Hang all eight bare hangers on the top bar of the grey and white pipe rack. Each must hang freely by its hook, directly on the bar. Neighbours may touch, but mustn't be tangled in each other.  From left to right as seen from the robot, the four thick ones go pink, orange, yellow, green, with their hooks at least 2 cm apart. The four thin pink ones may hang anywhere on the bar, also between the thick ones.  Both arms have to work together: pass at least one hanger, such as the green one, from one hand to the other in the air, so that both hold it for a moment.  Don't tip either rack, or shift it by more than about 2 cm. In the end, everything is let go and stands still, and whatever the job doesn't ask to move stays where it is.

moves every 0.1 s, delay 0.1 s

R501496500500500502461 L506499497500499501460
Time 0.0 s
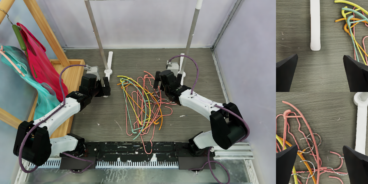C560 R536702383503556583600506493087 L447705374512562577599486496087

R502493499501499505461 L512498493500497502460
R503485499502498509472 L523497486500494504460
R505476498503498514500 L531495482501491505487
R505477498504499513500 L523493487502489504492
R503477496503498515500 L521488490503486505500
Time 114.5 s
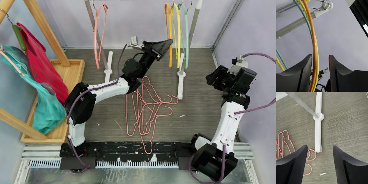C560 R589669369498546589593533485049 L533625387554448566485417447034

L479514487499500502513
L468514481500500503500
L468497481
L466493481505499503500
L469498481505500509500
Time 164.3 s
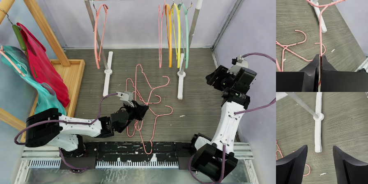C560 R589669369498546589593533485049 L511691340563513577568444453004

L507440488508503470498
L504435500507502470498
L501430514506502470498
L500426523505503469498
L499420533504503469498
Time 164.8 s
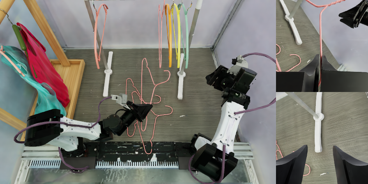C560 R589669369498546589593533485049 L514676336566489574549432446004

L500413534503505469498
L503414534503507471498
L505420534502509474498
L510426536501510478498
L518435537500510481498
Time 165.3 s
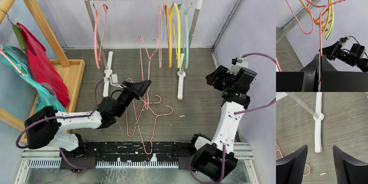C560 R589669369498546589593533485049 L510647355556464575525421444004

L525446540499511486498
L529453543498511488498
L525462540498510492498
L520468535498509494498
L515479523498508497498
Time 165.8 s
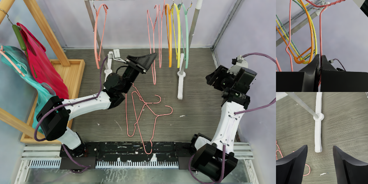C560 R589669369498546589593533485049 L516627374551453572507419442004

L512486514498507498498
L510491508498506499498
L508492507499505499498
L507492505500504499498
L505490506500503499498
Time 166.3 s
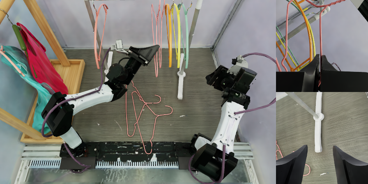C560 R589669369498546589593533485049 L519624379553454571504418443004

L505490506500503499498
L504489505500503499498
L504490504501503499498
L504492503500503499498
L505492501500503499498
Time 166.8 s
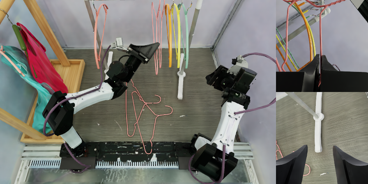C560 R589669369498546589593533485049 L519623381554454571504418443004

L504492501500503499498
L504492500501503499498
L504491500501502498498
L503491500
L503491500
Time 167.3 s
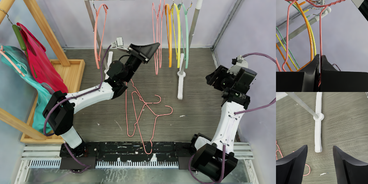C560 R589669369498546589593533485049 L519623381554454571504417444004

L503491500
L503491500
L503491500501502498498
L502491500
L502493499
L501495499
L501496499
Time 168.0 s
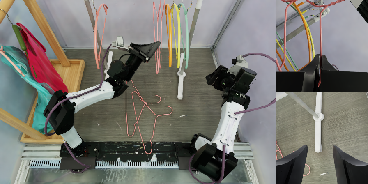C560 R589669369498546589593533485049 L519622382554453570502418443004

L501496499
L501497499
L501496499
L501497500
L501498500
L501498500
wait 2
L501499508
L501499516
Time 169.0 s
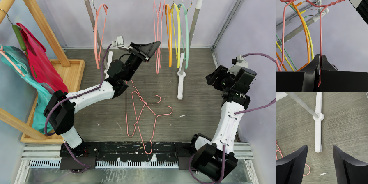C560 R589669369498546589593533485049 L520621382554453570502418443004

L501500523
L500503526499501501498
L501506525
L502508523499503501498
L502511521
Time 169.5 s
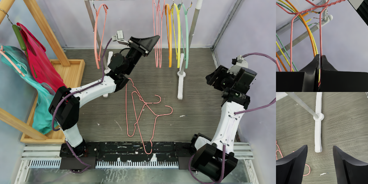C560 R589669369498546589593533485049 L519622391554453570502418443003

L502515519
L502517514
L501514508
L500508503
L498504500503501498498
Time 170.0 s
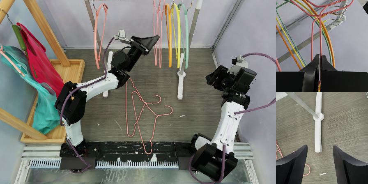C560 R589669369498546589593533485049 L520630398556456570503416446003

L497504499503500498498
L497507499
L497510500
L498514500
L498518500
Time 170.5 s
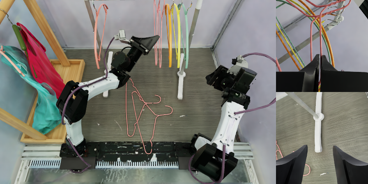C560 R589669369498546589593533485049 L520629398555453569501418443003

L498517500
L498515500
L498511500
L498510500
L499509500
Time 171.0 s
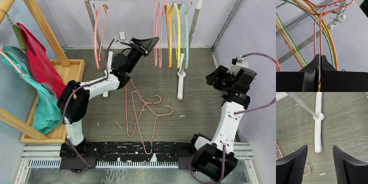C560 R589669369498546589593533485049 L520632398555453569501418443003

L499507500
L499507500
L499507500
L500507500
L500504500
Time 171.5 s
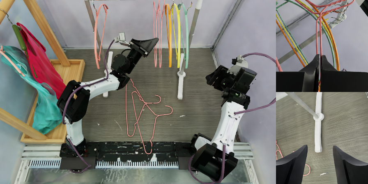C560 R589669369498546589593533485049 L520633398555453569501418443003

hold
hold
hold
hold
hold
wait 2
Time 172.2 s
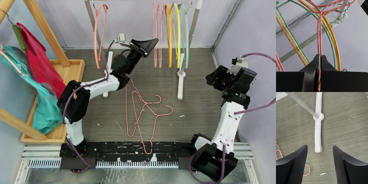C560 R589669369498546589593533485049 L519633398555453569501418443003

hold
L500500500500500500530
L500500500500500500530
L500500500500500500525
hold
hold
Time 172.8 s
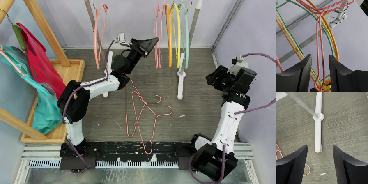C560 R589669369498546589593533485049 L519633398555453569501418443032

L501502501
L501502501
L495504497499500500518
L489507494499500500518
L479513486499500502513
